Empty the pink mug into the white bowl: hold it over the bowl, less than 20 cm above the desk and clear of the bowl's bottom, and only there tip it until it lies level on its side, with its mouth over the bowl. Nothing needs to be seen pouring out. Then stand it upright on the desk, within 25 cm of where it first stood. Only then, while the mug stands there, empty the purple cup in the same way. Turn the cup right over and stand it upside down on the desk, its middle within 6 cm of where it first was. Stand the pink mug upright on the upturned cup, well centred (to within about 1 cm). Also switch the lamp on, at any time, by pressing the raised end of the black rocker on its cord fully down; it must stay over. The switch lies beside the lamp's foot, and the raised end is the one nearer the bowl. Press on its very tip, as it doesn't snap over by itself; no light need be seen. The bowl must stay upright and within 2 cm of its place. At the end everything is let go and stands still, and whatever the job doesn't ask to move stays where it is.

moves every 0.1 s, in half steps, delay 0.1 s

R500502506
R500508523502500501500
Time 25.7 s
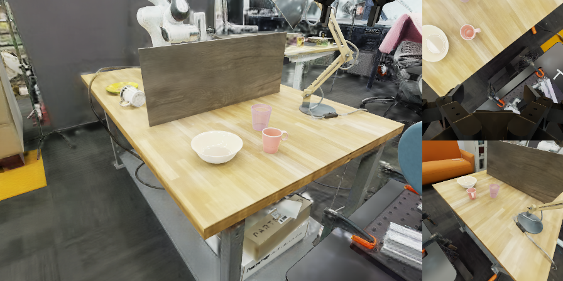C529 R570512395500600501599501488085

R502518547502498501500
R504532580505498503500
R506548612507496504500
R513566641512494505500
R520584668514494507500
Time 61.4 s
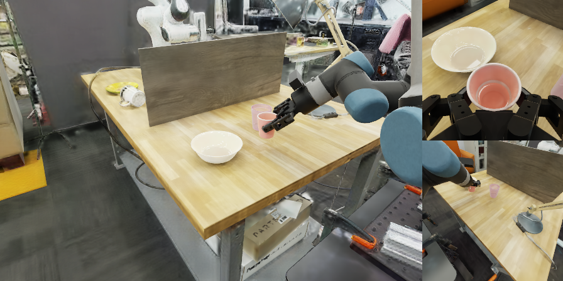C529 R541585428428566522529500596054

R518500499501508504490
R508500500
hold
hold
hold
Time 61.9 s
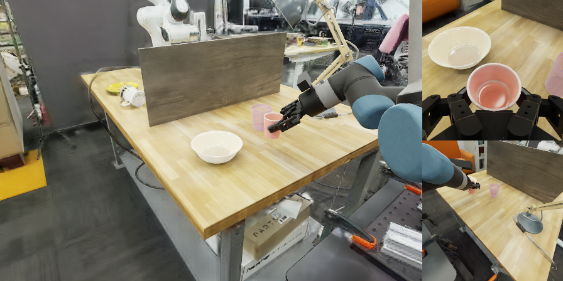C529 R544585428428564526534500594054

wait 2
R500512500
R500524500
R500534500
R500532500
R500536502
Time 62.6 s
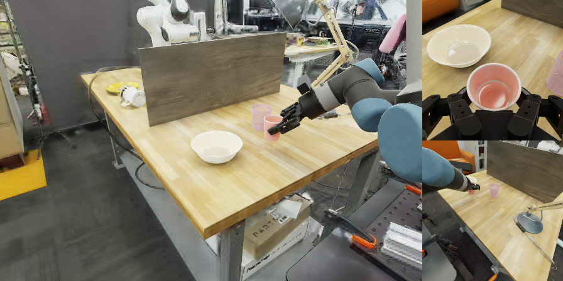C529 R544588427428564526534500594054

R499540502
R499544502
R499538504
R500534502
R500528502
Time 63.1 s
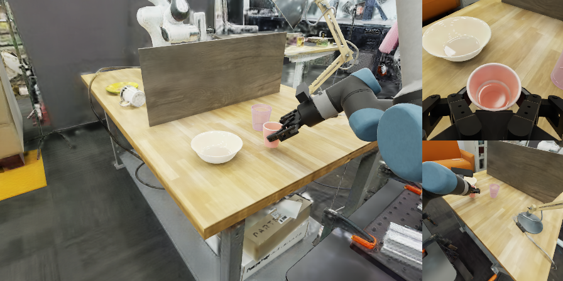C529 R544594427428564526534500594054

R500524502
R499520502
R499514504
R499510504
R501506504500500500531
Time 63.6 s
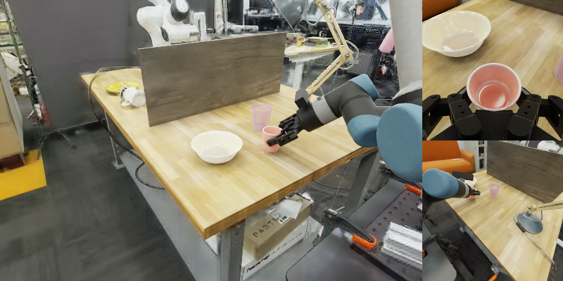C529 R544597427428564526534500594054

R500504502500500500531
R500502502500500500531
R499500502500500500531
R499500502500500500527
R499498502500500500512
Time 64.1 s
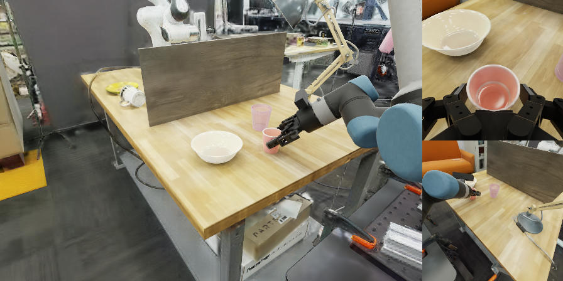C529 R544598427428564526534501594079

R500486500
R500476500
R500464500
R500456498
R500452498
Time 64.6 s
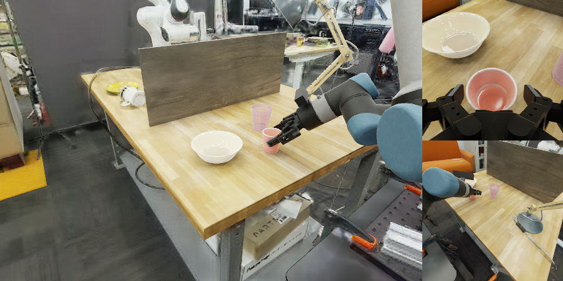C529 R544595428428564526534501594085

R500450498
R499450496
R499448496
R499448496
R499448496
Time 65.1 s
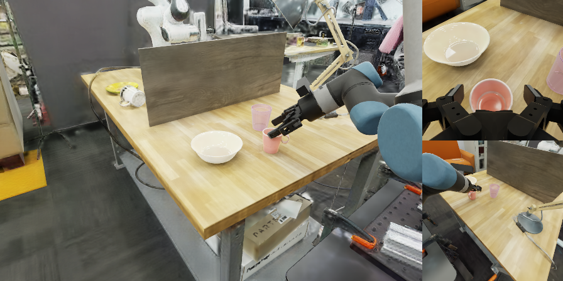C529 R544587428428564526534500594085

R499462496
R499474496
R499484496
R499492496
R499494494
